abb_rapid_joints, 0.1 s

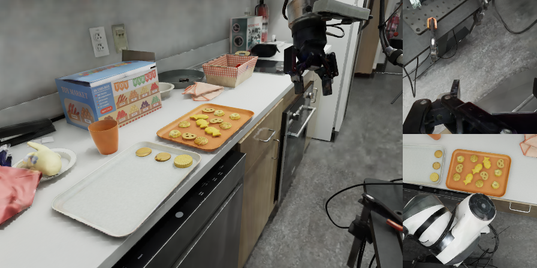R joints -7 -1 -28 -125 14 97 -1, 364 -181 364, -21 46 -86, 66 72 23, 88. Camera 373 460 577, 36 -81 -46, -92 -38 -5
MoveAbsJ [-7.4,-1.1,-28.3,-125.0,14.4,96.9,-1.2], vmax, fine, tool0;
g_MoveTo 87.6;

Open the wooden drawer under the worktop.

MoveAbsJ [-2.5,17.5,-40.3,-117.8,27.7,100.0,5.6], vmax, fine, tool0;
